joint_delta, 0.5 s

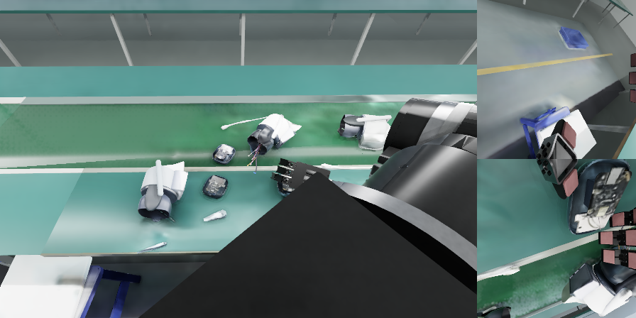R joints 71 -54 -83 -70 -25 -48 16, 351 -585 44, 28 53 -80, 93 -37 8, 81, tips -35 88 162, 10 183 205, -12 196 172, -9 216 144. L joints 78 70 120 112 59 -75 136, 462 514 226, 74 -14 -65, -16 -99 4, 117, tips -33 -92 163, 54 -218 212, 49 -244 186, 46 -262 154. Torso joints 12. Base. Head -40 52. Camera 97 -42 908, 48 -40 -78, -64 -77 1

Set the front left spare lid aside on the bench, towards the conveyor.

R521489495538493480489501t500500500m500500500r501500500 L500500500500500500500501t500500501i501500500m500500500 B500500500 E500501
